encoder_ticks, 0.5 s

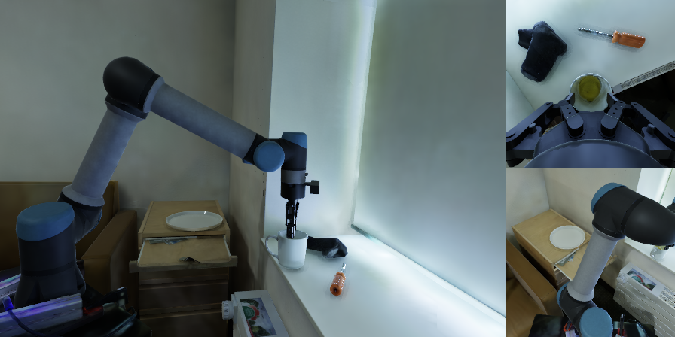R joints -227 -63 91 -117 -90 18, 536 -375 183, 0 0 -100, -91 -42 0, 68. Camera -284 -845 508, 79 60 -14, 61 -79 2
-532,1328,3079,712,1024,2257,68

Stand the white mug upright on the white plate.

-513,1327,3036,757,1024,2276,38
